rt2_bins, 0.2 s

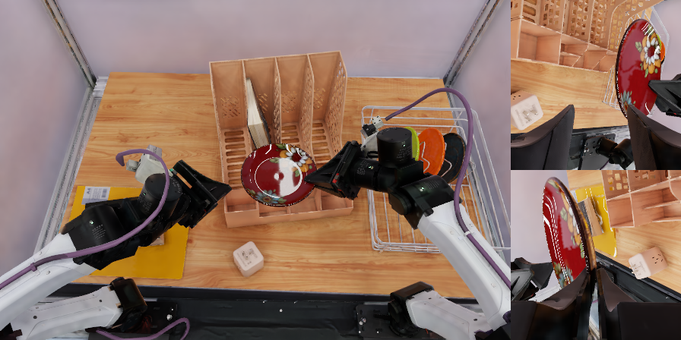R 241 -95 246, 50 71 -49, -12 -50 -85, 6. L 186 102 269, 76 -41 -51, 22 -57 79, 47. Camera -172 8 961, 52 2 -86, 2 -100 -1

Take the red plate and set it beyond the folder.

0 128 128 128 128 128 128 255 128 127 129 124 129 131 115
